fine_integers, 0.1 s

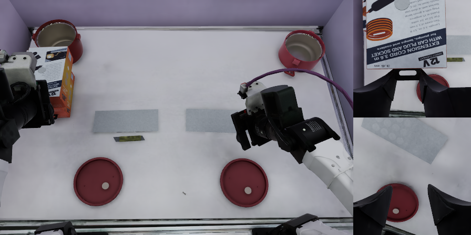R 280 -194 129, 50 25 -83, 43 -90 -1, 62. L 306 338 244, 72 5 -69, 4 -100 -3, 39. Camera -2 28 854, 42 -3 -91, -3 -100 2
28030,-19386,12905,-28082,-6306,-8560,6212,30634,33800,24390,-28509,-384,-12241,3861

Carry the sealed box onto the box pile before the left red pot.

28032,-19389,12908,-28080,-6327,-8564,6200,36516,37374,26157,-28030,541,-14026,3192
